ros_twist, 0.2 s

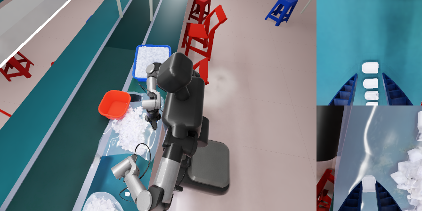R 191 -64 41, 0 0 -100, 94 34 0, 21. L 252 353 23, 0 0 -100, -100 0 0, 42. Camera 31 498 1203, 11 -53 -84, -98 -20 0

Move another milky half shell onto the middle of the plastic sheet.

right_twist: {linear: {x: -0.001, y: 0.204, z: -0.001}, angular: {x: -0.03, y: -0.01, z: -0.60}}
right_gripper: {position: 0.016}
left_twist: {linear: {x: 0.000, y: 0.000, z: 0.000}, angular: {x: 0.00, y: 0.00, z: 0.00}}
left_gripper: {position: 0.044}
